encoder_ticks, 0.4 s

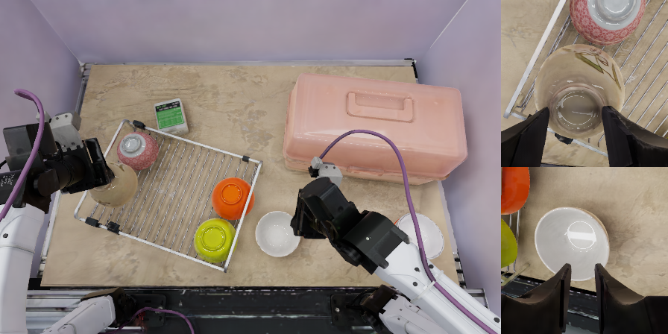R joints 40 67 52 -44 5 41, 199 -122 141, 42 26 -87, 1 -96 -29, 23. L joints 10 75 68 -51 2 -5, 299 346 190, 52 5 -86, 21 -97 7, 53. Camera 79 -16 847, 34 1 -94, 0 -100 -1
2506,2810,2636,1546,2099,2520,23,2163,2896,2818,1470,2075,1996,53

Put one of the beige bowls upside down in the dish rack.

2535,2873,2620,1516,2163,2531,25,2119,2916,2831,1483,2027,2012,36
